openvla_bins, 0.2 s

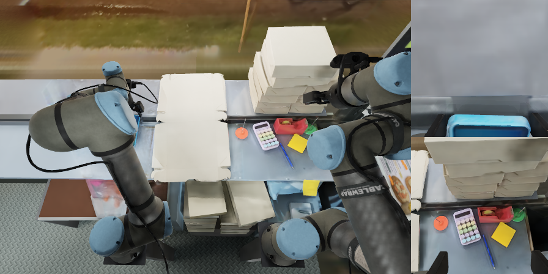R 364 -111 708, 4 -1 100, 100 2 -4, 88. L -384 -110 1179, 2 54 84, 100 2 -3, 88. Camera 1004, -2 -50 -87

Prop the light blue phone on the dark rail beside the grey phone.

128 128 128 128 128 128 255 127 115 107 128 128 128 255
